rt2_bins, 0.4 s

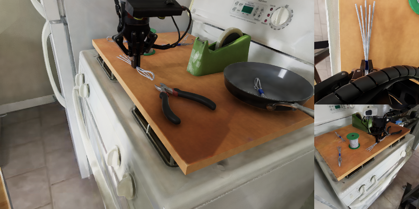R 509 111 87, -2 -2 -100, 99 -14 -2, 9. Camera 175 -368 336, 55 62 -56, 77 -64 5

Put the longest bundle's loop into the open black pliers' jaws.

0 129 128 128 127 128 128 255
